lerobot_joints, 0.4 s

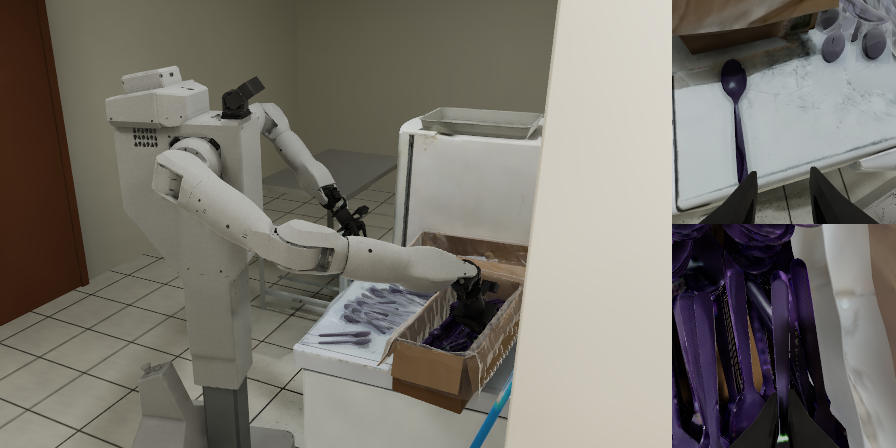R joints -75 -32 90 52 -39 -35 43, 824 -194 95, 30 31 -90, 84 -54 10, 7. L joints 49 97 -91 -122 72 5 -3, 423 382 97, 65 -36 -67, -48 -88 2, 32. Torso joints -168. Base. Head 6 55. Camera 687 -1645 917, -17 92 -34, 98 18 0
{"right_j1.pos": -74.7, "right_j2.pos": -32.2, "right_j3.pos": 89.8, "right_j4.pos": 51.9, "right_j5.pos": -39.3, "right_j6.pos": -35.0, "right_j7.pos": 42.9, "right_grip.pos": 7, "left_j1.pos": 49.5, "left_j2.pos": 96.8, "left_j3.pos": -91.1, "left_j4.pos": -122.0, "left_j5.pos": 72.2, "left_j6.pos": 4.8, "left_j7.pos": -2.6, "left_grip.pos": 35, "t1.pos": -168.1, "forward.pos": 0.0, "left.pos": 0.0, "turn_left.pos": 0.0, "pan.pos": 5.7, "tilt.pos": 54.8}

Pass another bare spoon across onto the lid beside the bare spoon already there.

{"right_j1.pos": -75.5, "right_j2.pos": -32.9, "right_j3.pos": 89.8, "right_j4.pos": 54.0, "right_j5.pos": -39.3, "right_j6.pos": -37.3, "right_j7.pos": 43.8, "right_grip.pos": 0, "left_j1.pos": 45.7, "left_j2.pos": 98.5, "left_j3.pos": -83.6, "left_j4.pos": -124.3, "left_j5.pos": 70.2, "left_j6.pos": 6.7, "left_j7.pos": 2.3, "left_grip.pos": 42, "t1.pos": -168.1, "forward.pos": 0.0, "left.pos": 0.0, "turn_left.pos": 0.0, "pan.pos": 5.7, "tilt.pos": 55.0}
